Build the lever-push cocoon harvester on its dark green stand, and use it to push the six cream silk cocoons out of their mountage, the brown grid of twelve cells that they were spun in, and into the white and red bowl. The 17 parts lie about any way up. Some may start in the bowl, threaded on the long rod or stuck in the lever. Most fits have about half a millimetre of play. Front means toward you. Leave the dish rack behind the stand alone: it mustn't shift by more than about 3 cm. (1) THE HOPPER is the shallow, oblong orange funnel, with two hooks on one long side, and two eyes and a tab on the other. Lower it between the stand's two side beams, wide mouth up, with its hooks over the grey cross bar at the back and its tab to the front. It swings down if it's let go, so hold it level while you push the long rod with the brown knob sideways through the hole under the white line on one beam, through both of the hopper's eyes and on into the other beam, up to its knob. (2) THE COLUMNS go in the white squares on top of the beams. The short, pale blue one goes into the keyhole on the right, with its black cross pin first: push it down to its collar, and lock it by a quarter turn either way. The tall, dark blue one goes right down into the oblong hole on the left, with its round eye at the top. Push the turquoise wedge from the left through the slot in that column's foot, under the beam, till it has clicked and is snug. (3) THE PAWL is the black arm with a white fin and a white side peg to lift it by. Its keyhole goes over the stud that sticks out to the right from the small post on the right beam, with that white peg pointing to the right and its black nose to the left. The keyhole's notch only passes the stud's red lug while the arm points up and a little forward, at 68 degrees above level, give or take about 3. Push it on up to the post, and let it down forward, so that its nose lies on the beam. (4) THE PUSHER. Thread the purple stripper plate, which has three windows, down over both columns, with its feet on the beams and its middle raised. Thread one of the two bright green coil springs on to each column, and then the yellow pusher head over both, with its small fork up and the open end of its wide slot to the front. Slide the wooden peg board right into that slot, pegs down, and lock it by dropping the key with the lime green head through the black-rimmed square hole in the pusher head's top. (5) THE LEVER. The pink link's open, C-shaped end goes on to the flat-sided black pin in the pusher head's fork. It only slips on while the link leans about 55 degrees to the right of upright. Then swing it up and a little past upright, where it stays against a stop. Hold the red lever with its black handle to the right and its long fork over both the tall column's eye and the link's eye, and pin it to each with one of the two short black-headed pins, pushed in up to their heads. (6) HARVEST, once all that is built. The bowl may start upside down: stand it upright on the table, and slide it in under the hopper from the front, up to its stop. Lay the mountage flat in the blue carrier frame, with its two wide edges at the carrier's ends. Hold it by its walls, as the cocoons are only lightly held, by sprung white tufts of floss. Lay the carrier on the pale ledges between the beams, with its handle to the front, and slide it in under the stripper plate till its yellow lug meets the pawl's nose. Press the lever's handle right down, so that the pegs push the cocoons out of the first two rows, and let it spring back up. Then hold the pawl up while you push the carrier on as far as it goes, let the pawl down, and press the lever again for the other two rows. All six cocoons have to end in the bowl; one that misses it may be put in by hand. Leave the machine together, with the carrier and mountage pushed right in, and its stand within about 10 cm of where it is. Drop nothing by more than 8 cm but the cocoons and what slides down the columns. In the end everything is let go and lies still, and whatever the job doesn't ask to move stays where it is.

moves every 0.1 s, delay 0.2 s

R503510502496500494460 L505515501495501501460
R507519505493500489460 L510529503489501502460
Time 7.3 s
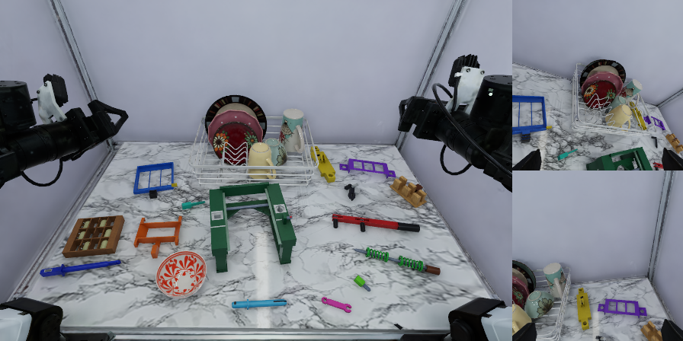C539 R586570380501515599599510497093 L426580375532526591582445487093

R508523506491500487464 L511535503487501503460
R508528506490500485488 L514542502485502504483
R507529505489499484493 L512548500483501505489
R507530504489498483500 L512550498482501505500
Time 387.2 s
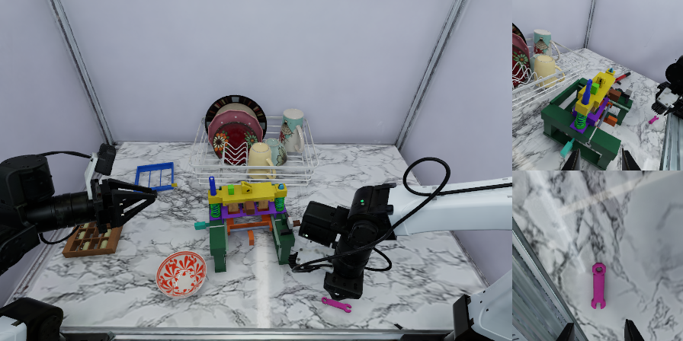C539 R545651322500600500532500595036 L450604347586518548551474418033

hold
R500502501
R500505501500501500500
R500507501
R499508502
R497510503500501500500
R496511504
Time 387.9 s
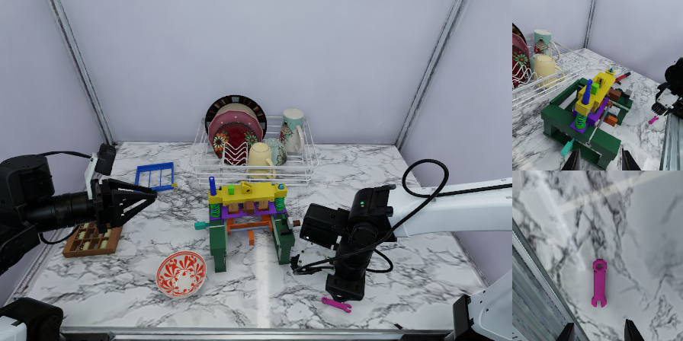C539 R547652321502600499532500595037 L450604347586518548551474418033

R495512504
R496513504501501500500
R496511504
R495511504
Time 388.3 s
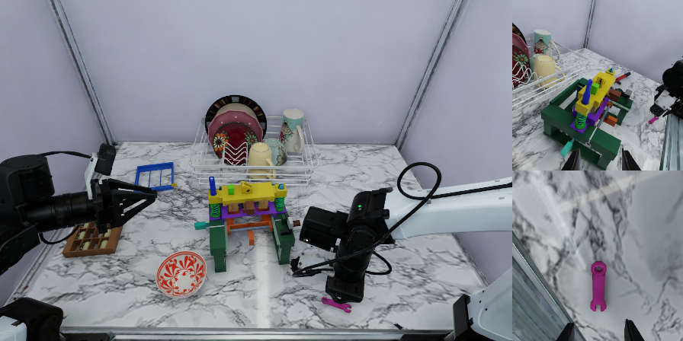C539 R547654321503600499532500595037 L450604347586518548551474418033

R495512504
R496513503
R496513503
R496513504
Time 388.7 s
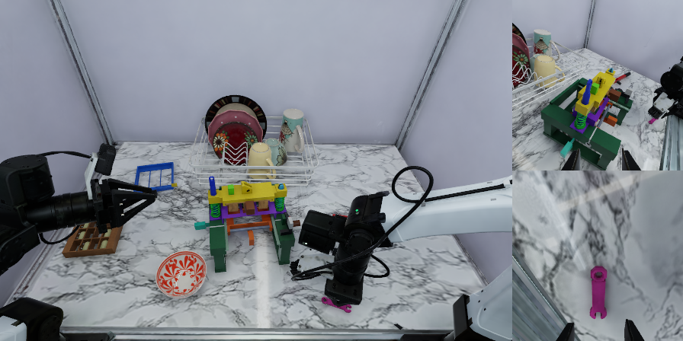C539 R547657321503600498533501595037 L450604347586518548551474418033

R495513504
R495511504
R495511504
R495511504
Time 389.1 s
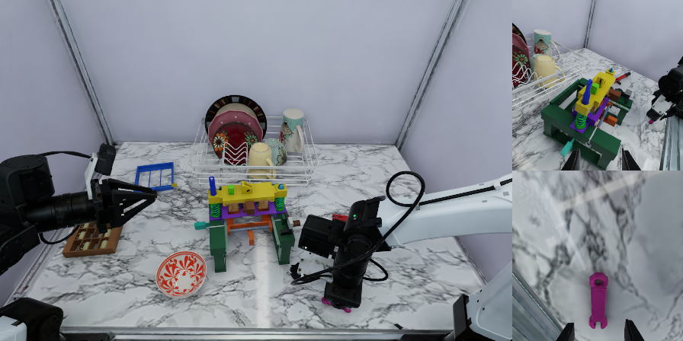C539 R548660321503600498533501595037 L450604347586518548551474418033

R495512503
R496513503
R495510503
R495510503
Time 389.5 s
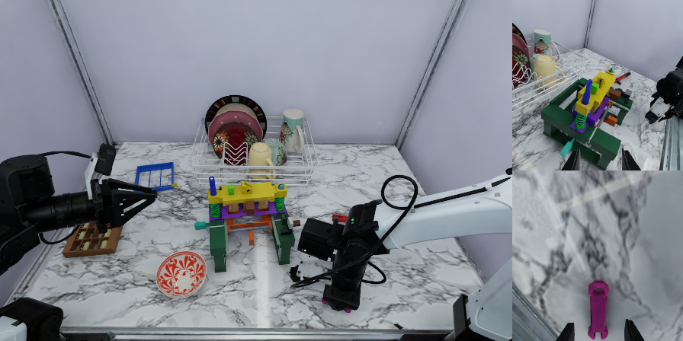C539 R548662321503600498533501595037 L450604347586518548551474418033

R495510504
R496511503
R496510503
R496508503
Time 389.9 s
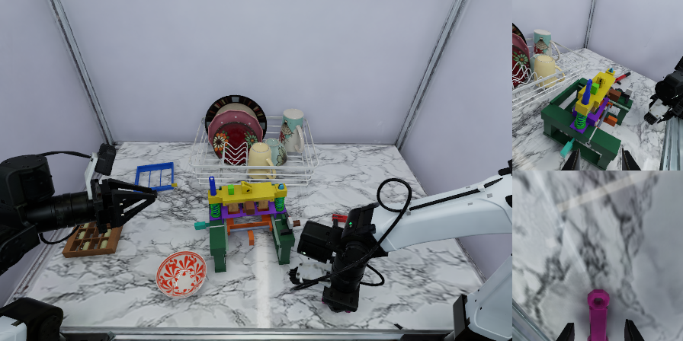C539 R547664321503600499533500595037 L450604347586518548551474418033

R496507503
R496507503
R496507503
R496507503
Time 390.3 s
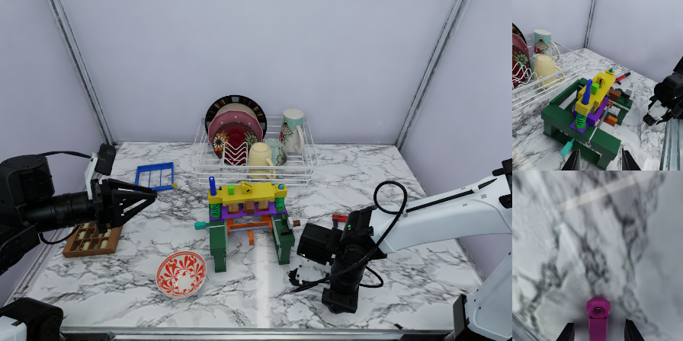C539 R547666322503600499533500595037 L450604347586518548551474418033

R497506503
R497505502
R500500500500500500500
hold
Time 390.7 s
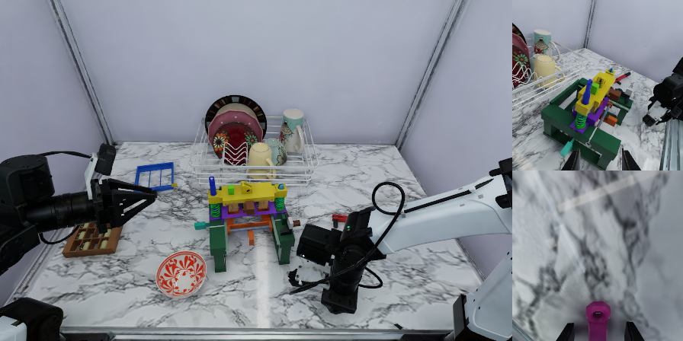C539 R547666322503600499533500595037 L450604347586518548551474418033

R500499500
hold
R499499501500500500463
R499499501501500500463
R499499501501500500479
R499499501501500500489
R499499501500500501489
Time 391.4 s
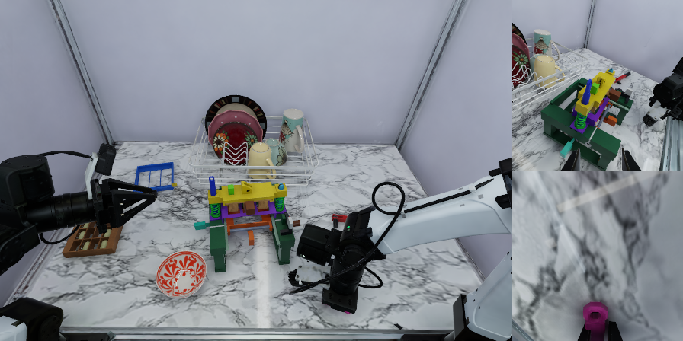C539 R547666322503600499533500595012 L450604347586518548551474418033

R499499501500500501489
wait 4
R499490500
R499481500
R496466504503501502490
R491453509505503503490
R484450517511506507490
R482453523515509508490
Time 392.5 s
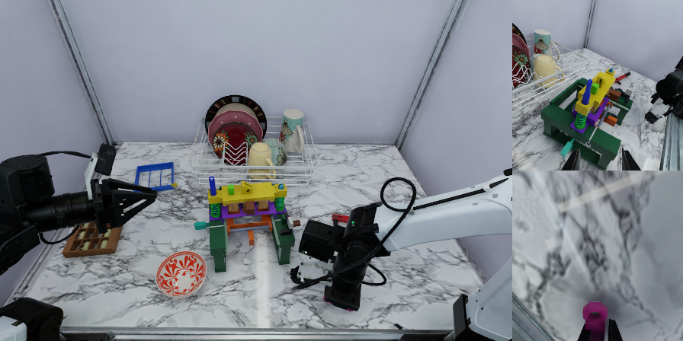C539 R547661322501600499533500594012 L450604347586518548551474418033

R485458526518513509490
R485460530519515510490
R485459530520517513490
R485457530520517515490
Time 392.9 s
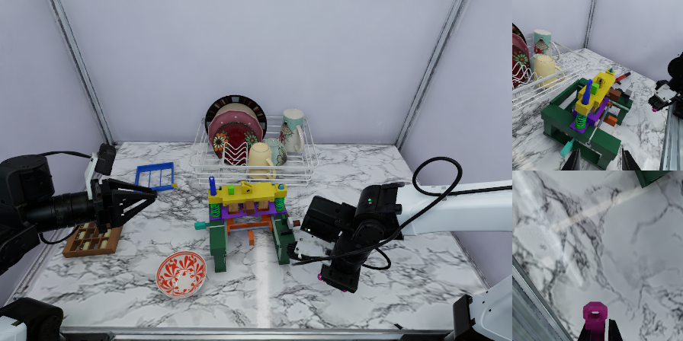C539 R542647328491599513541492591012 L450604347586518548551474418033

R485456530520518517490
R483454530521518519490
R482454530521518520490
R483453530520518521490
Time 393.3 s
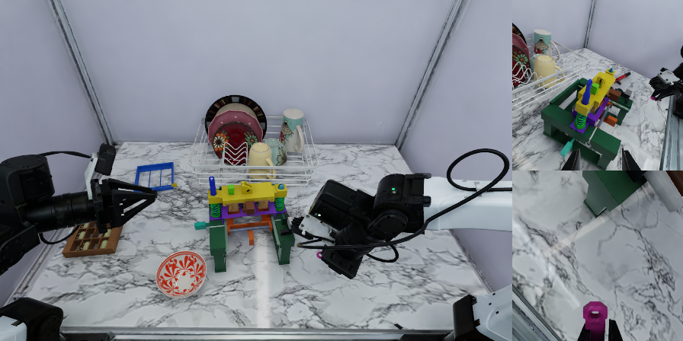C539 R541638334484595527553485583012 L450603347586518548551474418033

R483453528520518522490
R484452528519518524490
R484452527519519525490
R485453526518519525490
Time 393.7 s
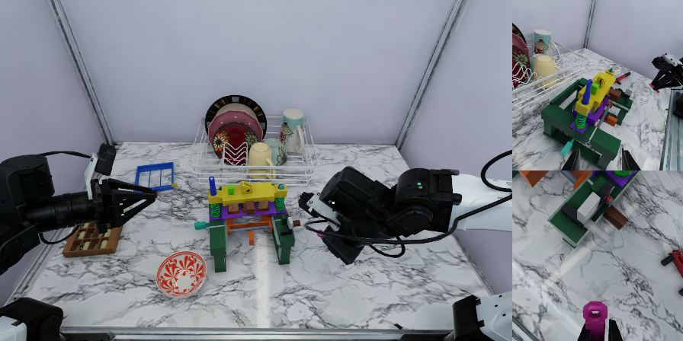C539 R539627340475585546569483570012 L450603347586518548551474418033

R486456526518519525490
R487458525517519525490
R487460524516519526490
R488462523515519527490
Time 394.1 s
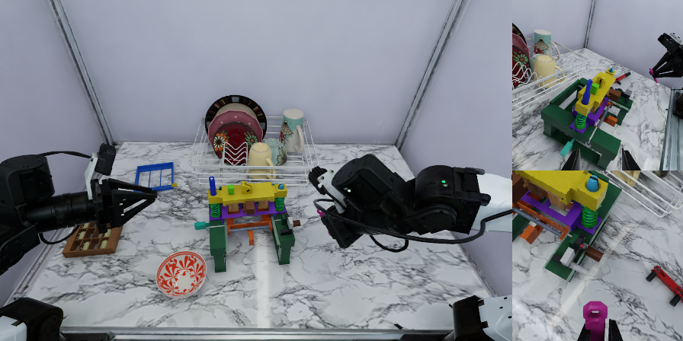C539 R537618346468574560580488558012 L450604347586518548551474418033

R487464522514518527490
R487465522514518528490
R486465521514518529490
R486466521514518530490
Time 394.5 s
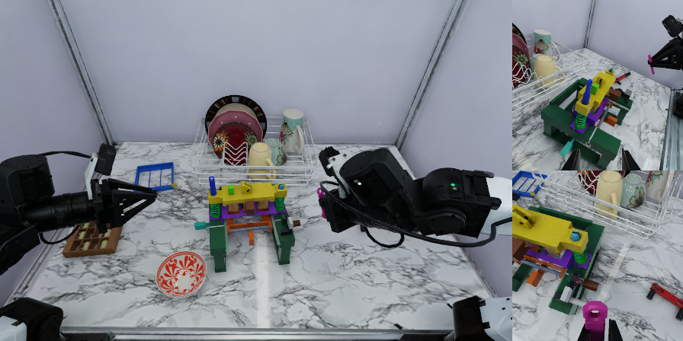C539 R535609352464558573590501543012 L450603347586518548551474418033

R485466520513518530490
R484467520512517531490
R482472520511517531490
R481478520511517531490
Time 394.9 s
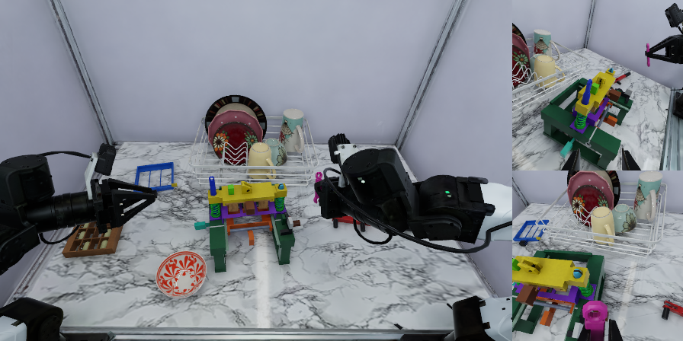C539 R533603356464544582593516533012 L450603347586518548551474418033

R479482519510516531490
R479483519510516531490
R479485518510516533490
R479488517510515533490
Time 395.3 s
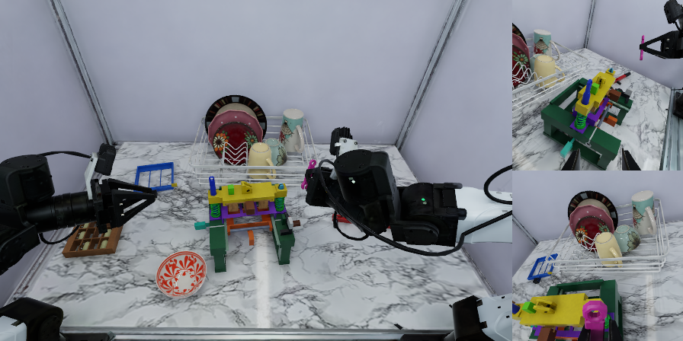C539 R528599362467530590591535522012 L450603347586518548551474418033

R479495516509515534490
R479499515509514534490
R480504513508514534490
R482508511508513534490
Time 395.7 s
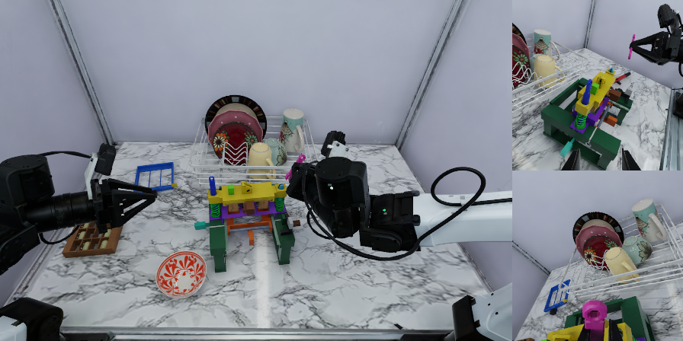C539 R522600367473517595583554514012 L450603347586518548551474418033

R485509507507511531490
R487508505506509528490
R488505501505507522490
R488502498505505518490
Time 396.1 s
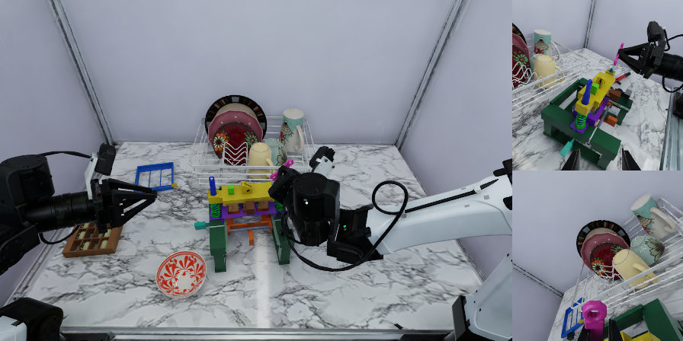C539 R516606372480507598571570509012 L450603347586518548551474418033

R489498496504504513490
R488496496503503511490
R488494496503502510490
R487495497502502509490
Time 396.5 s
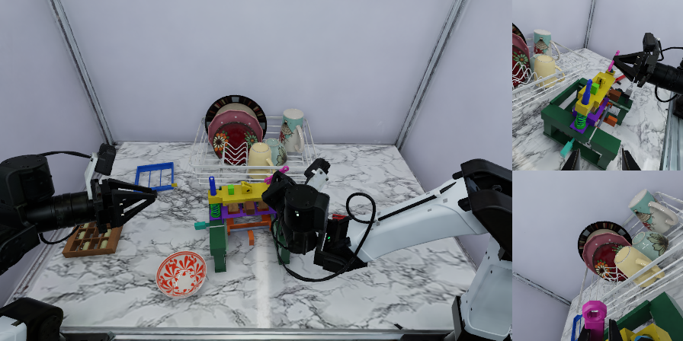C539 R513610372484503599564577508012 L450603347586518548551474418033

R489497496502501507490
R488498496502501507490
R488499496502501506490
R487500496502501506490
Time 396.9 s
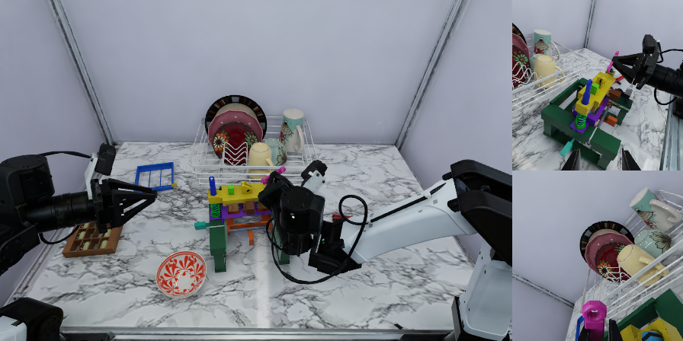C539 R512611372485502599562578508012 L450603347586518548551474418033

R489498496501501506490
R491496496501501506490
R493494497501501506490
R493495497501501505490
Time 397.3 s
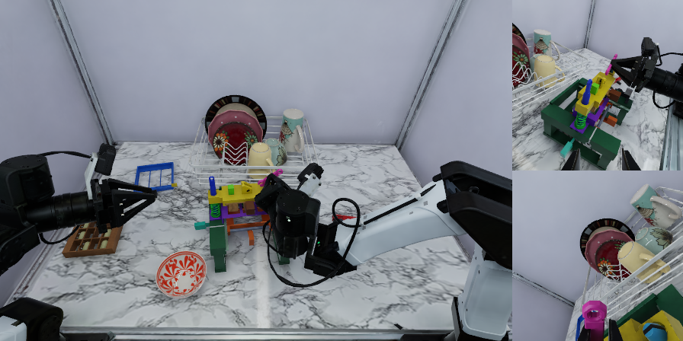C539 R510612372485502599561579508012 L450603347586518548551474418033

R494496497501501505490
R494496497501501504490
R495497497501501504490
R497499498
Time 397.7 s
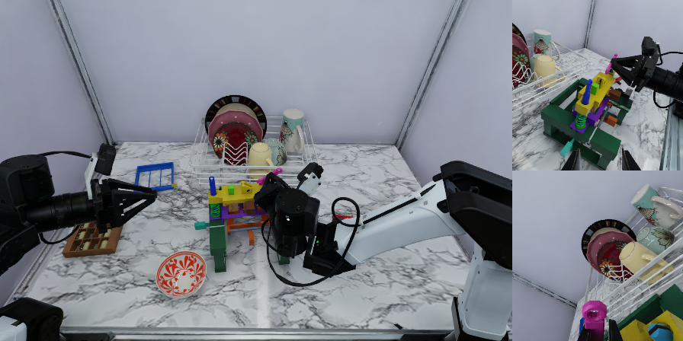C539 R509611372485501599559580508012 L450603347586518548551474418033

hold
hold
hold
hold
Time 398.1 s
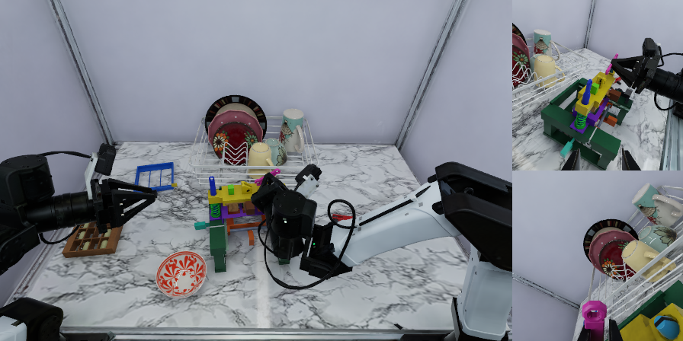C539 R509611371486500599558581508012 L450603347586518548551474418033

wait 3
R499501500
R498502500
R498503502
R499503503499499500490
R499503503
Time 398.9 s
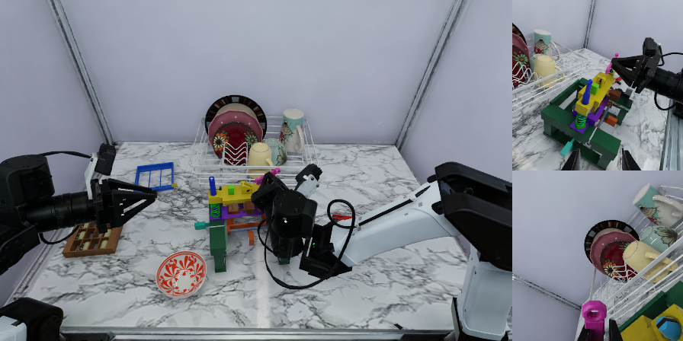C539 R508610371486500599557582508012 L450603347586518548551474418033

R498502503
R498503503
R497504503499498500490
R496505501
